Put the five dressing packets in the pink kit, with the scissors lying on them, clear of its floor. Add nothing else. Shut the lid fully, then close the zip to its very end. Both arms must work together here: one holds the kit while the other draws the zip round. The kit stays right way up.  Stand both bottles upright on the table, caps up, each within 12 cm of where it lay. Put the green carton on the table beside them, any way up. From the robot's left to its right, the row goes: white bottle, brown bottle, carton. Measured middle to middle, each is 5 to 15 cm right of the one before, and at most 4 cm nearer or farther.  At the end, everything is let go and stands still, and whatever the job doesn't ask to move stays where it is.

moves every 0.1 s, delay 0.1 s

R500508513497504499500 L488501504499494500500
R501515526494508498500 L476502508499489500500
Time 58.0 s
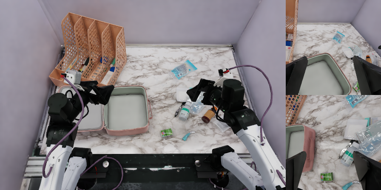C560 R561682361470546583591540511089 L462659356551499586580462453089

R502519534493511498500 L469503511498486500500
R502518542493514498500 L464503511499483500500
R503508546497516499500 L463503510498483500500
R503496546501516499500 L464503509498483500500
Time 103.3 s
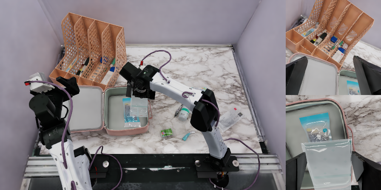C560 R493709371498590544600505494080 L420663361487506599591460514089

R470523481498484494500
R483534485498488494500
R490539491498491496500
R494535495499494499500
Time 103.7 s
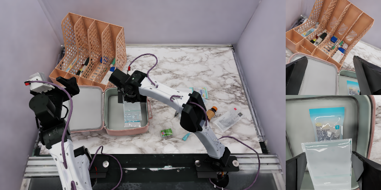C560 R486717367498591542600500505080 L420663361487506599591460514089

R494533496500495500500
R492529496500495501500
R492526497501495501500
R493523496500496501500
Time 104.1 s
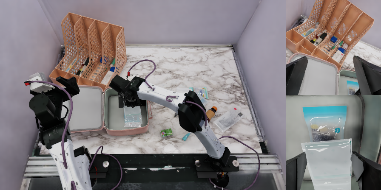C560 R486726367498591542600499506080 L420663361487506599591460514089

R495521496500496501500
R496519495500496500500
R496517495499496500500
R496515495499496500500
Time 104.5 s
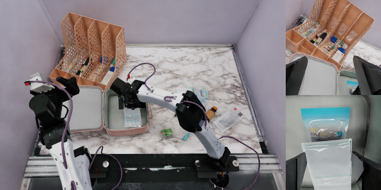C560 R486731367498591542600500506080 L420663361487506599591460514089

R497515495499496499500
R498517493499496499500
R499516493498496498500
R499513493498496498500
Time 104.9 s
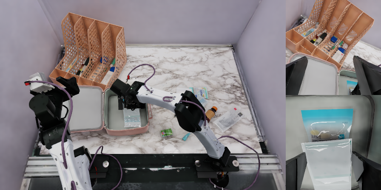C560 R485733367497590543600501506080 L420663361487506599591460514089

R499509493499496499500
R499506493499496499514
R499505493499496499510
R499503493499496499508
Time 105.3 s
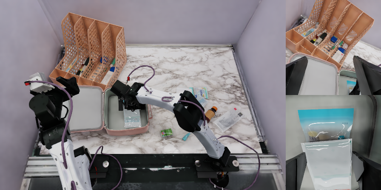C560 R486735367497591542600500506088 L420663361487506599591460514089

R499503494499497499500
R500502495
R498500496
R498500496
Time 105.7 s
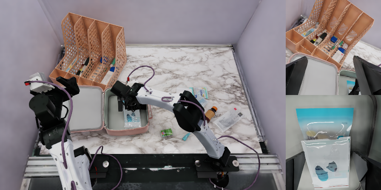C560 R486736367498591542600499508089 L420663361487506599591460514089

R498499497
R499500498
hold
hold
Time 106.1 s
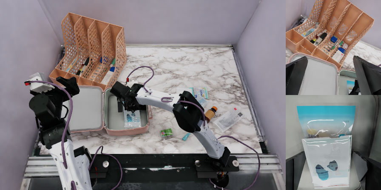C560 R486736366497591542600499509089 L420663361487506599591460514089

hold
R499476500500500501500
R499453501501500502500
R502430502502501504500
R504413503504502506500
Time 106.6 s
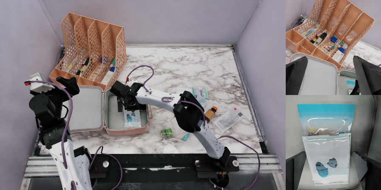C560 R485731366497591541600499509089 L420663361487506599591460514089

R508429500503501505500
R521432500504504505500
R533439501504508505500
R545455502504511504500
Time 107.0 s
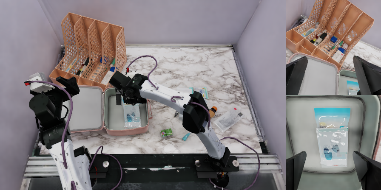C560 R486713366492589545599505509089 L420663361487506599591460514089

R554469507504515503500
R557482511505517502500
R552492516506518502494
R548498518507518502494
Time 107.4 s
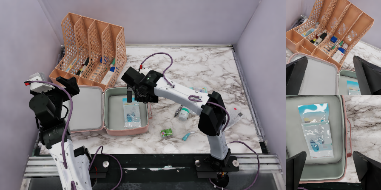C560 R502708364497589545600504499088 L420663361487506599591460514089

R546500518507518502500
R533495518508515503500
R534493518508515503500
R536492518509515503500
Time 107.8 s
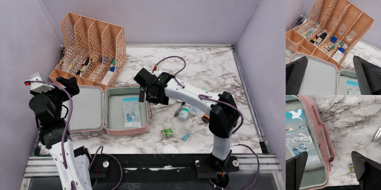C560 R514712366503589545599503487083 L420663361487506599591460514089

R546495517508517501500
R538492517508515501500
R537491518508515501495
R539493516508515501495
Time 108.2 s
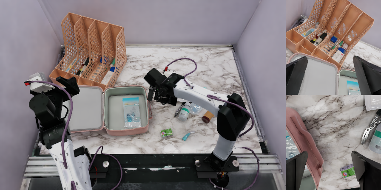C560 R525713368508588546597503477082 L420663361487506599591460514089

R548496515507516500500
R540494514507514499500
R539493515508514499500
R539495515508514499500
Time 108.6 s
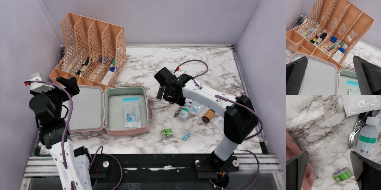C560 R536714369514588546594502467079 L420663361487506599591460514089

R548499514507516498500
R541496514507515498500
R539497514507514498500
R539500513507514498500
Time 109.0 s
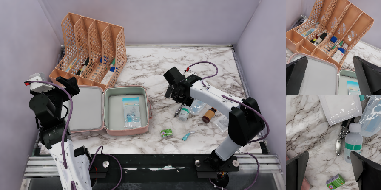C560 R547717371520587545590501457079 L420663361487506599591460514089

R548505512506516497500
R541501512506514497500
R539501512506513497500
R539503513507512497500
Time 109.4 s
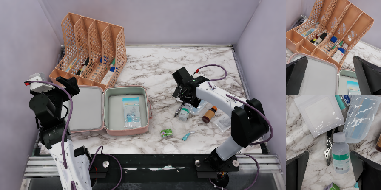C560 R558720372527586543585500447079 L420663361487506599591460514089

R545507512506513496500
R540505511505511496500
R534501511506509496500
R528499511506508496500
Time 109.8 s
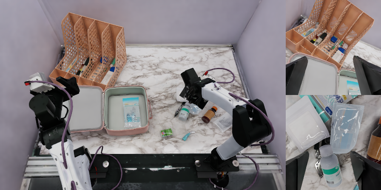C560 R569725373532586540579500439079 L420663361487506599591460514089

R528500509505508496500
R528499509505508496500
R525498508505506496500
R522498507504505496500
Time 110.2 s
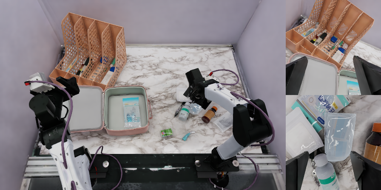C560 R574727374534585539575500434079 L420663361487506599591460514089

R520497506504505496500
R519496507504505496500
R519497506504505496500
R520497505503505496500
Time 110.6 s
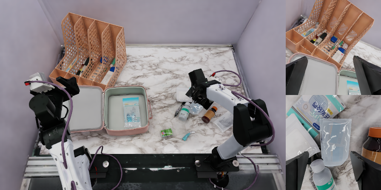C560 R577728375535585539574500433079 L420663361487506599591460514089

R517497505503505496500
R515495504503504496500
R512495504503503496500
R511495503503503496500
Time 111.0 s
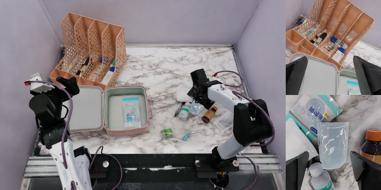C560 R578728375536585539573501432079 L420663361487506599591460514089

R511495503503503496500
R511495503502503496500
R510495503502503496500
R508495503502502497500
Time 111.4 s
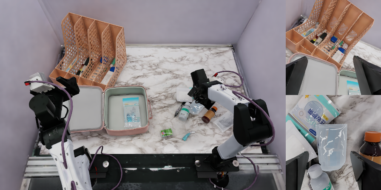C560 R580728375539583539572499430079 L420663361487506599591460514089

R504496502
R501497502
R500498501
R499499501
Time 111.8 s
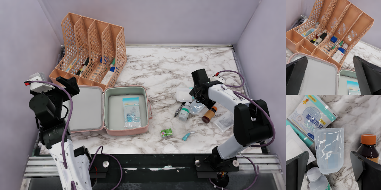C560 R581727376541582540571499430079 L420663361487506599591460514089

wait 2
R498510499
R496521497
R496526496
R497528496
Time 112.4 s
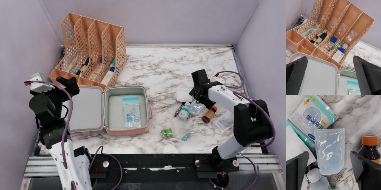C560 R582730375541582541571500430079 L420663361487506599591460514089

R496524500
R496522501
R496520500
R496519498
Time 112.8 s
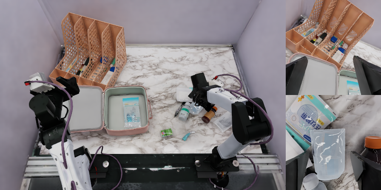C560 R581734376540581542571501430079 L420663361487506599591460514089

R496518497
R497517497
R497517497
R497517496
